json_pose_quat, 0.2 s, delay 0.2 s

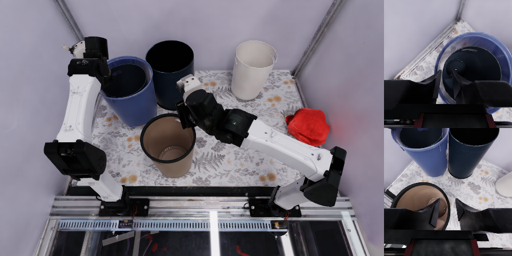R 274 48 294, 73 49 -47, 55 -83 -1, 43. L 415 381 294, 56 52 -65, 70 -71 5, 28. Camera -123 13 858, 51 2 -86, 1 -100 -2
{"right": {"position": [0.274, 0.048, 0.294], "rotation": [0.152, -0.821, -0.244, -0.493], "gripper": 0.043}, "left": {"position": [0.415, 0.381, 0.294], "rotation": [0.140, -0.835, -0.355, -0.397], "gripper": 0.028}}

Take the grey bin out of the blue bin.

{"right": {"gripper": 0.042}, "left": {"position": [0.413, 0.387, 0.305], "rotation": [0.146, -0.821, -0.356, -0.422]}}
